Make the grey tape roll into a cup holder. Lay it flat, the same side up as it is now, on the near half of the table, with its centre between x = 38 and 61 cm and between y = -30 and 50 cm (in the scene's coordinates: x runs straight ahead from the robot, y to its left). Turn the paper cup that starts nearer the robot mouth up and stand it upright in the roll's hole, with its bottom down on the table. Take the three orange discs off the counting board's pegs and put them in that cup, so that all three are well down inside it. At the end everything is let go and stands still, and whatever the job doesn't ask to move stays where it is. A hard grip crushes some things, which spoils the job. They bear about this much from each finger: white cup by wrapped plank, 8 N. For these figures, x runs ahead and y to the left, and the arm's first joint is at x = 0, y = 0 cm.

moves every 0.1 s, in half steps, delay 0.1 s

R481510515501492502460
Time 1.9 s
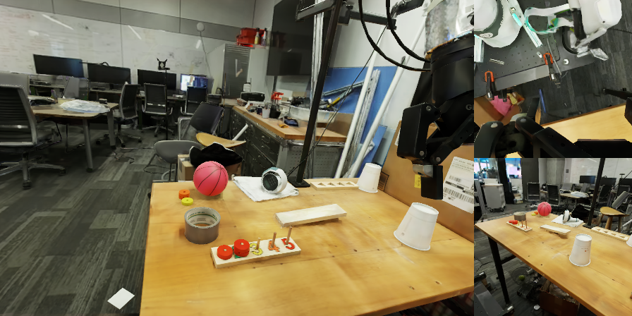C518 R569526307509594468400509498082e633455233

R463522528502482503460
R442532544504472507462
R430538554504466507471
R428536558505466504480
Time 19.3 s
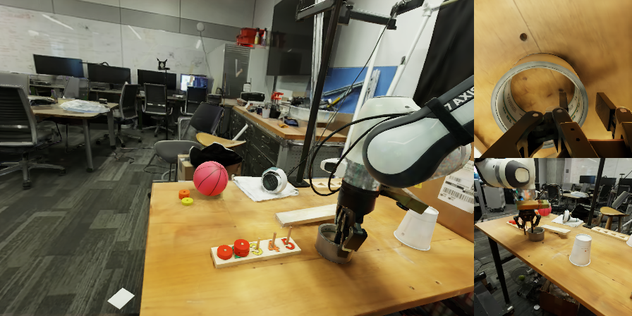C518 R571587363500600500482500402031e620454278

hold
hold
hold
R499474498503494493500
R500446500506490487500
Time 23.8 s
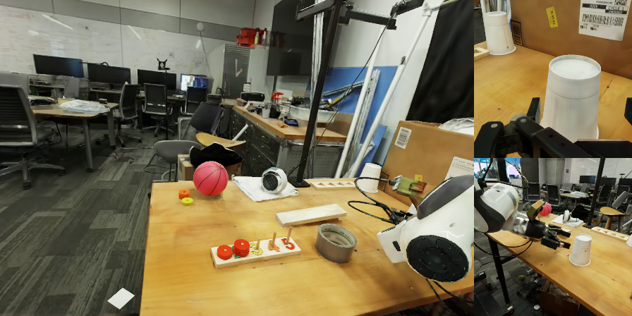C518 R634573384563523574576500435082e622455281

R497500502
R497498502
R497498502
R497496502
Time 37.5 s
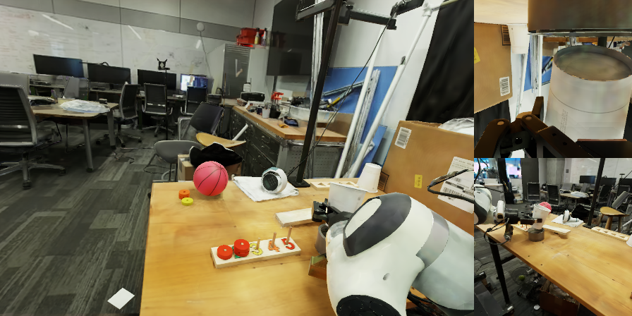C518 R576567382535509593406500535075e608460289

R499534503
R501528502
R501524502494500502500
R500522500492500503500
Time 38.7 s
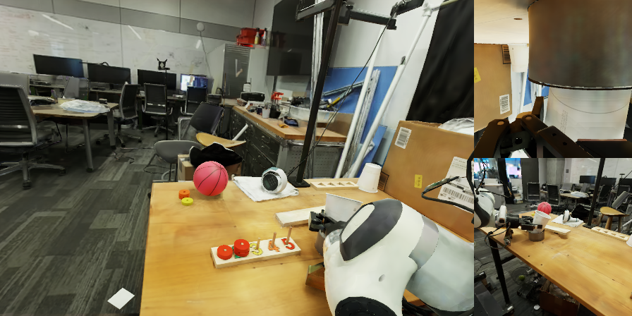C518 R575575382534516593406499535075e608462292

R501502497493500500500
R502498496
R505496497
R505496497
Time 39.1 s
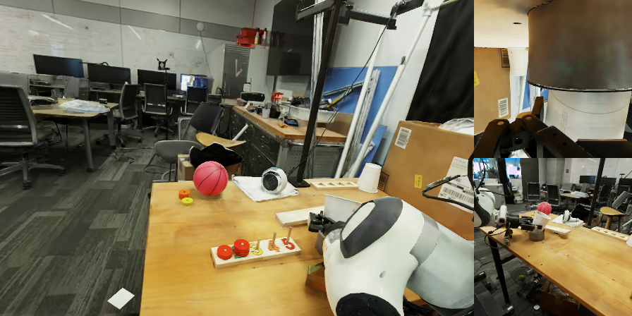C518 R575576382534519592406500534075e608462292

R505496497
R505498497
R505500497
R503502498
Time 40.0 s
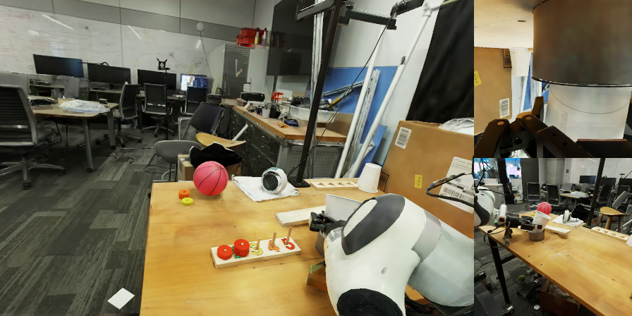C518 R576576382534519592406501535075e608461291

hold
hold
R497498499501500502507
R497498499501500502507
R497498499501500502505
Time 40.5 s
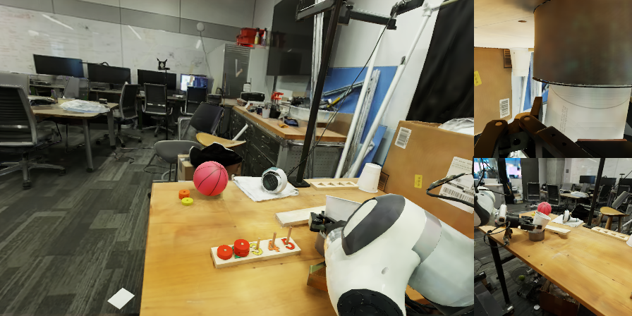C518 R576576382534519592406501535082e608461291

hold
hold
hold
hold
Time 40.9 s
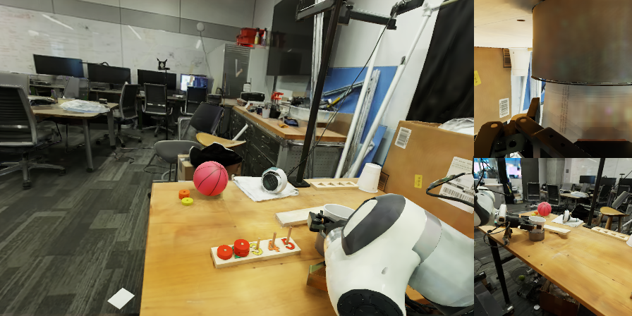C518 R575576382534519592406501535082e608461291

hold
hold
hold
R495500484492500503500
R490500469484500505500
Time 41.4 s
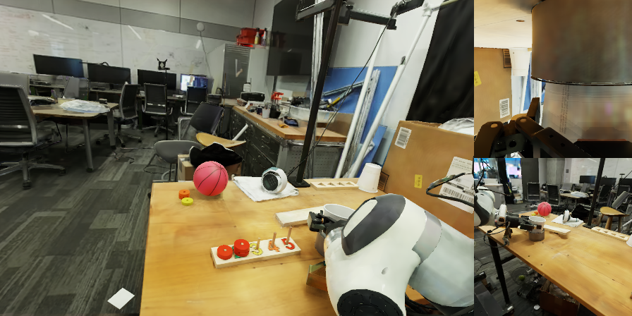C518 R575576382534520592406500535082e609460289

R479496445473500510500
R473486425466498510500
R473462425458496512500
R479440433454496513500
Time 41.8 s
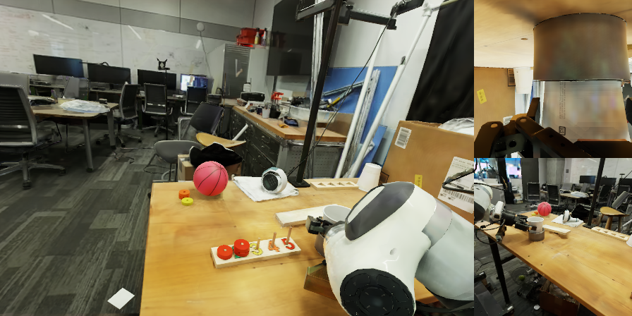C518 R571577373533538586407498537082e612457279

R487412449455496515475
R490394461455496515475
R482376476460502516479
R470364483466506517488
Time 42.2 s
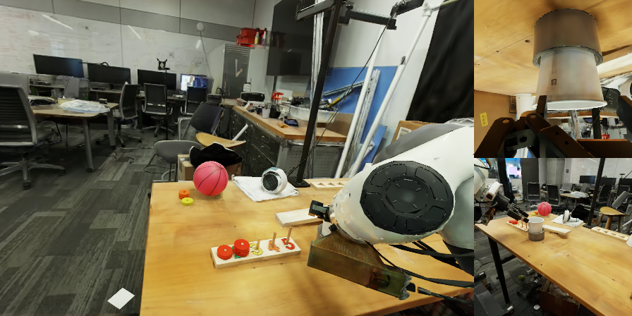C518 R567564366529561573408498539060e619452259

R451362491469512518500
R433366495470514519500
R423396499467518519500
R417426500461524517500
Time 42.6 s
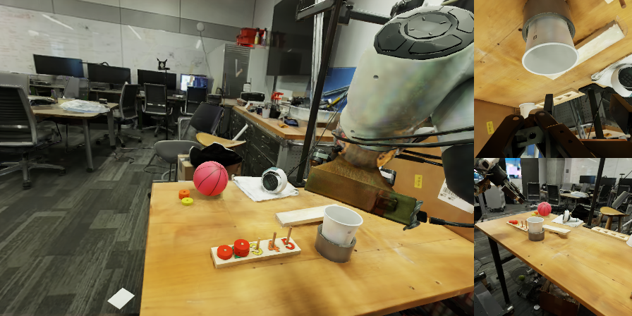C518 R558542363524575562412490546057e624452249

R411466502457526518500
R404496506455528519500
R399524509452528518500
R398540510451528519500
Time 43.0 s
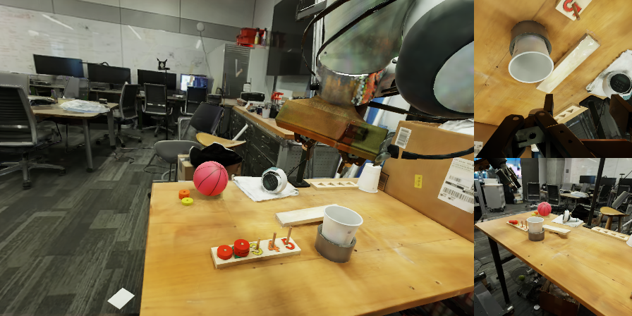C518 R545535361519587546421487559057e622452255

R398554508454528520500
R400564507454530520500
R422556504464524514500
R434566504466520510500
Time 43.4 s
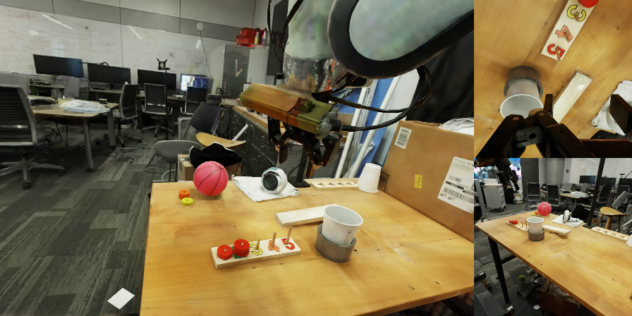C518 R532541362511596526430489571057e616453269

R439576501470520509500
R440586498469520510500
R454568498475514506500
R459576502480512506500
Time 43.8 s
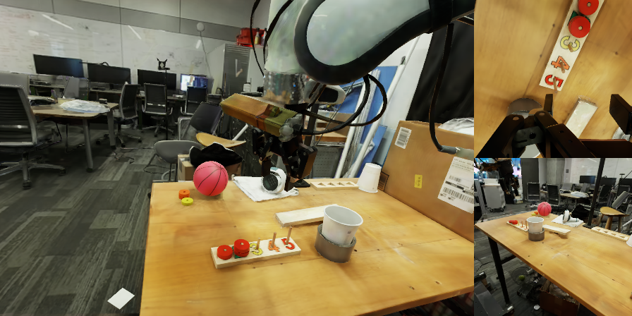C518 R525550361507599514437493577057e611456278

R460584504483510506500
R459594502484510508500
R466584503484508505500
R471578502486508504500
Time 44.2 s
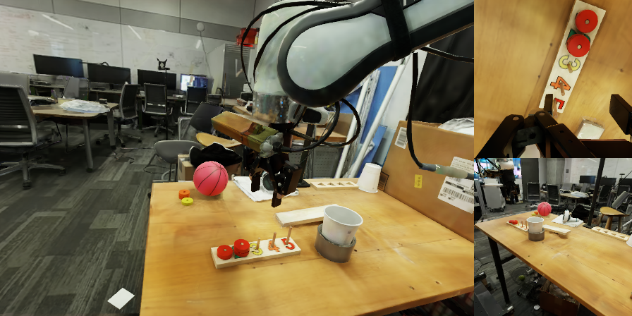C518 R520560361504600509440495580057e608459285

R473568503486508504500
R475560502489508505500
R478554502489506505500
R481548503490506504500
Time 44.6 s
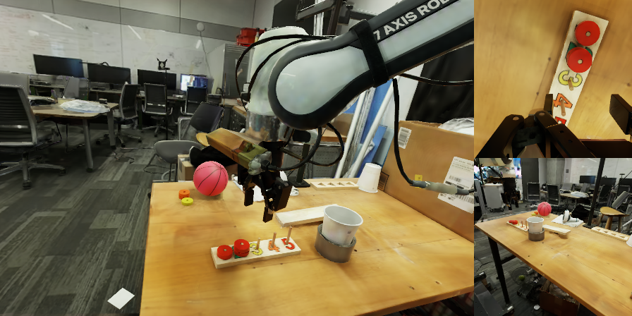C518 R518568361502600505442497582057e606461289

R483544504491506501500
R485540502491504501500
R485536502491504501500
R485536502491504501500
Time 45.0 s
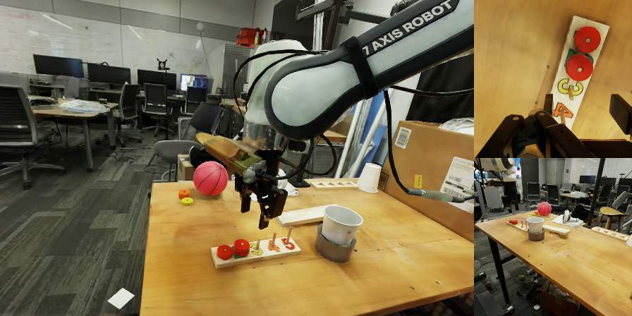C518 R517572361501600503444498583057e605462291

R486536504492504503500
R486532504494504502500
R489526505493504500500
R492522503493502500500
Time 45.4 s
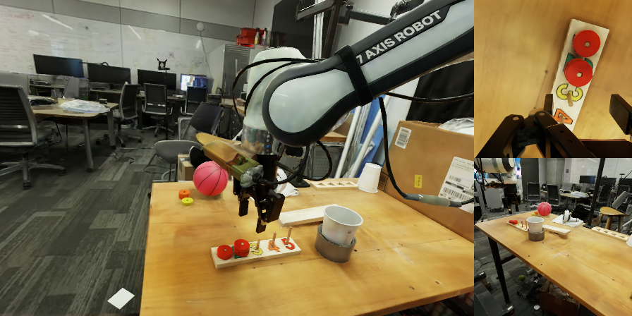C518 R516574361500600503444498583057e605463293

R492518503494502499500
R492516503494502499500
R492516503494502499500
R494516502
R497512502
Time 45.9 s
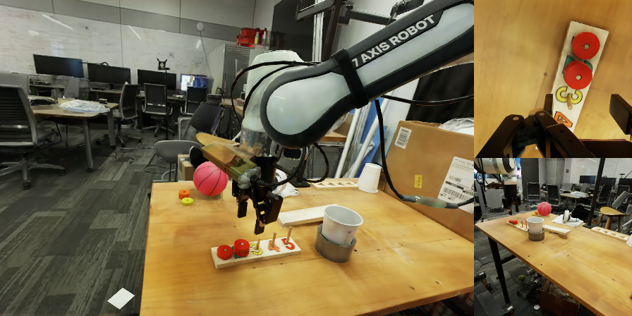C518 R515575361499600501445498583057e604464294

R500506500
hold
R504496495
R504494495
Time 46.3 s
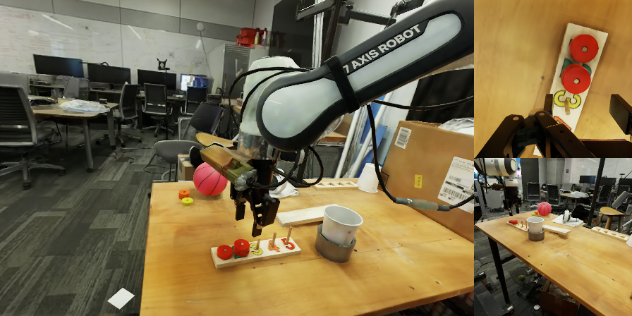C518 R514577362499600500445500584057e603465296

R504496495
R505496497
R505498497
R504498500
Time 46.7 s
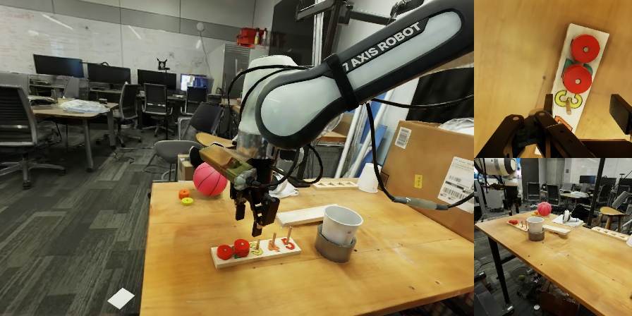C518 R514576361500600500445500584057e603465295

R504496500
R504496500
R504496500
R504498500
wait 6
R492520495500496500500
R481536496500494500500
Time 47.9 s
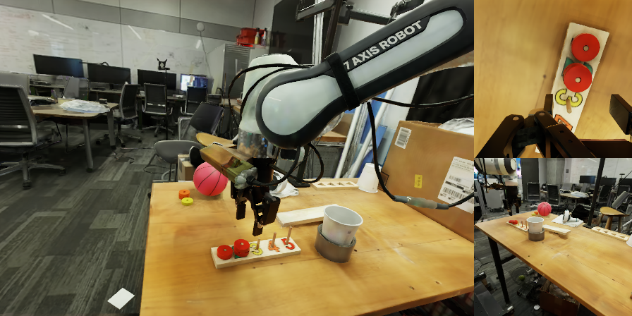C518 R515576361500600500445500584057e603465296

R479552497500494500500
R478560502501494502500
R480560510502496503500
R484548515505496504500
